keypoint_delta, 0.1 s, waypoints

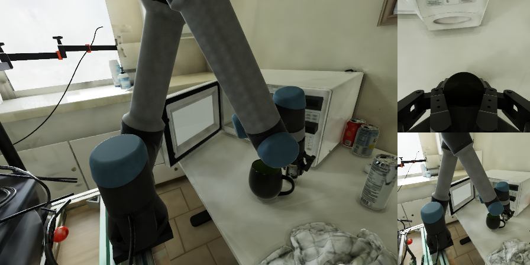R 292 412 538, 23 95 20, 65 0 -76, 41. Camera 469, -4 42 91, 100 9 0

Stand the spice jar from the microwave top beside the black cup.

R500501500478500527523500473
